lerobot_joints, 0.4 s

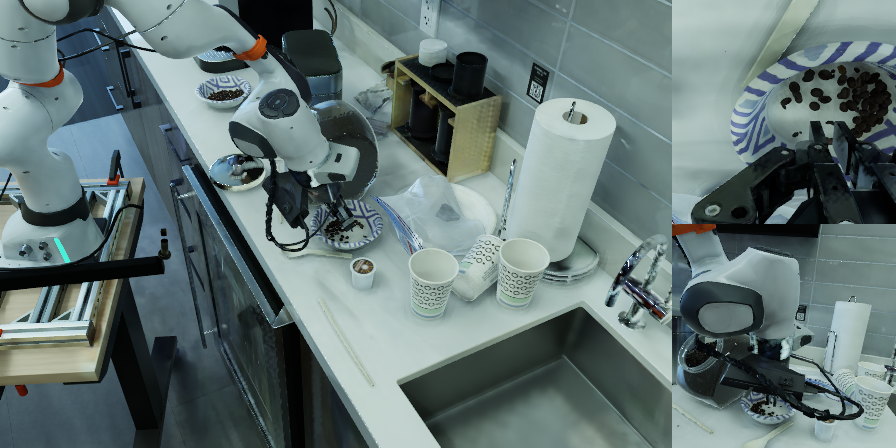R joints -22 15 16 -133 32 166 -62, 595 -69 42, 36 15 -92, -38 92 1, 14. Camera 506 -1091 921, 5 76 -65, 100 -6 0
{"j1.pos": -22.5, "j2.pos": 15.5, "j3.pos": 15.8, "j4.pos": -132.9, "j5.pos": 32.3, "j6.pos": 166.2, "j7.pos": -61.6, "grip.pos": 16}

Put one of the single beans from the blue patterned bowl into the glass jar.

{"j1.pos": -23.5, "j2.pos": 16.8, "j3.pos": 16.7, "j4.pos": -132.0, "j5.pos": 34.8, "j6.pos": 167.6, "j7.pos": -64.4, "grip.pos": 16}
